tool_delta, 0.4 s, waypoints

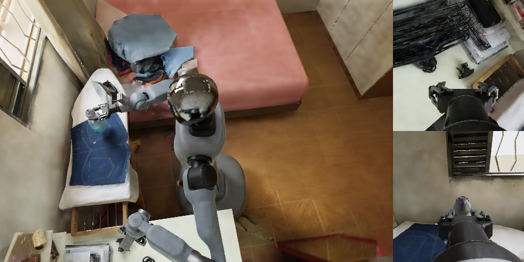R -596 1190 679, -96 21 -19, -19 0 98, 49. L -329 1345 54, -30 95 -13, -86 -21 46, 103. Camera 1469, 0 90 44, 100 0 0

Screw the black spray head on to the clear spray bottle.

R500500500501500500457 L517503525503500483500
